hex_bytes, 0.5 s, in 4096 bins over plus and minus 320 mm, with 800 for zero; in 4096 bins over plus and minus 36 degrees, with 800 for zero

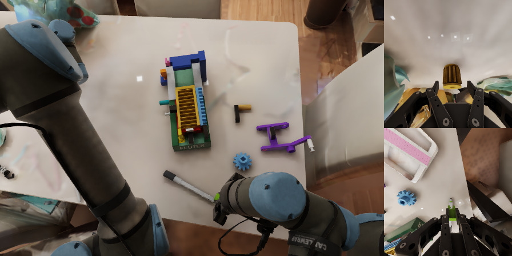R 21 682 131, -27 95 15, -47 0 -88, 20. L -668 693 615, -71 71 0, 0 0 -100, 76. Camera 758, -7 88 46, 100 8 0

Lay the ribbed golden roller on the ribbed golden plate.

800800800800800800FFF8047FD875800800800226
